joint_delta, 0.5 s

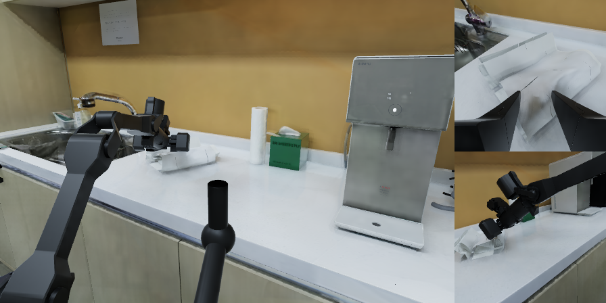R joints 26 138 123 -16 -2 -1, 606 295 86, 76 39 -51, 46 -89 0, 40. Camera -128 -426 381, 81 51 -29, 54 -84 0

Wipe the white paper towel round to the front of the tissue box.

R480553526556444473496
